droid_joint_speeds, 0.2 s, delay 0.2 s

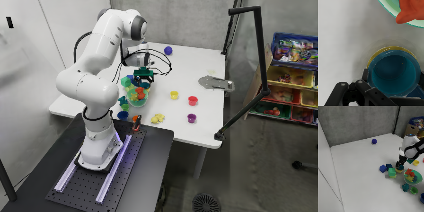R joints -9 52 9 -102 -15 151 0, 622 1 52, -3 1 -100, -17 98 1, 81. Camera -481 -406 940, 70 19 -69, 25 -97 -1

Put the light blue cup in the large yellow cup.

[0.02, 0.00, -0.02, 0.00, 0.03, 0.01, -0.02, 0.24]
